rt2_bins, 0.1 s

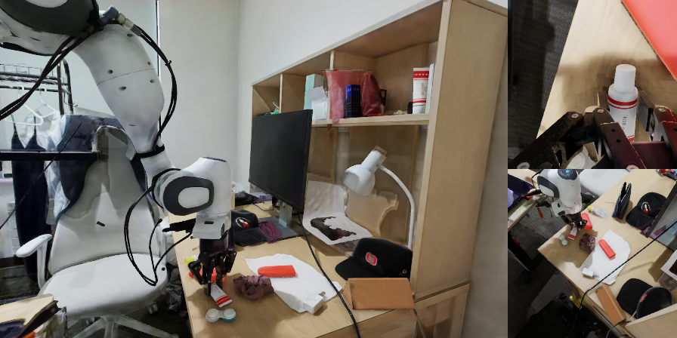R 494 54 18, -1 0 -100, 99 16 -1, 32. Camera 240 -503 426, 55 82 -14, 83 -56 2

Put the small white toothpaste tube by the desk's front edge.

0 128 128 128 128 128 128 255
